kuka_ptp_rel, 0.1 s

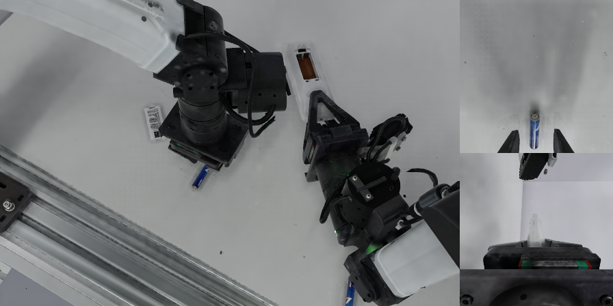R joints 59 129 45 83 19 91, 309 5 97, 76 64 -2, 2 0 100, 22. L joints -56 110 72 -51 0 -59, 191 114 33, -1 0 -100, 3 -100 0, 29. Camera -101 -81 703, 42 23 -88, 49 -87 1

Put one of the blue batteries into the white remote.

R: GRIP(0.0)
L: PTP_REL {A1 0.06, A2 0.37, A3 -0.22, A4 0.58, A5 0.04, A6 0.05}
L: GRIP(20.6)
